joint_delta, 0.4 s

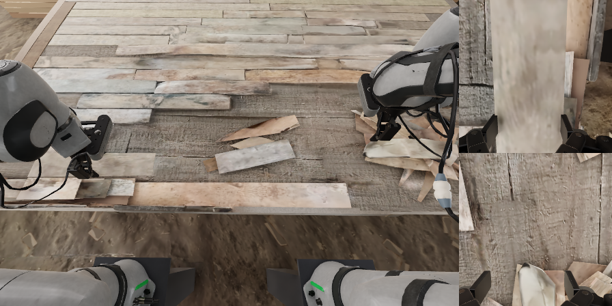R joints 3 -4 -19 -142 -10 138 -93, 451 -445 152, -1 -8 -100, 100 -9 0, 90. L joints -3 -16 21 -161 15 142 92, 335 412 108, -7 3 -100, -100 -4 6, 76. Camera 72 4 706, 46 0 -89, 1 -100 0

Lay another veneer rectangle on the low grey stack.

R500500500500500500500499 L591518641522545531694489
